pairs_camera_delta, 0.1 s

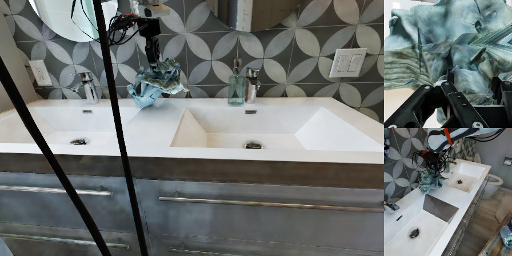R -138 -235 723, 6 80 59, 1 -60 80, 45. Camera 272, -4 -90 -44

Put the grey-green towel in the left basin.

position x=-44 y=+2 z=-29 rotation rx=-3.4 ry=-7.3 rz=-4.1 grip=-38
